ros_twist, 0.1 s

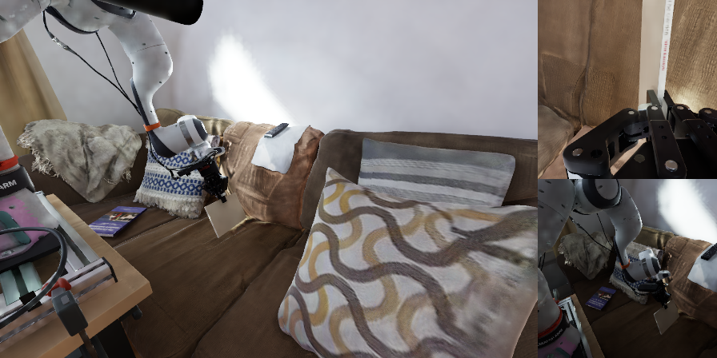R 524 -34 162, 0 -48 -88, -21 86 -47, 7. Camera 26 -636 585, 73 55 -40, 60 -80 -1

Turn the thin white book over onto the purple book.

twist: {linear: {x: -0.024, y: 0.037, z: 0.025}, angular: {x: 0.22, y: 0.07, z: 0.02}}
gripper: {position: 0.000}
